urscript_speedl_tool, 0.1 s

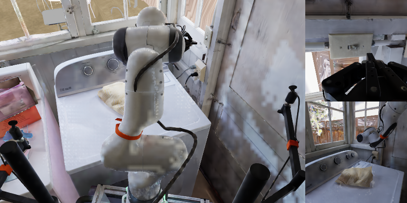R 233 624 1140, 90 20 38, -19 98 -7, 0. Camera 892, 0 68 73, 100 0 0

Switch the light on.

speedl(in_tool([0.003, 0.001, 0.023, 0.00, 0.00, 0.00]), a=5)
rq_move(255)
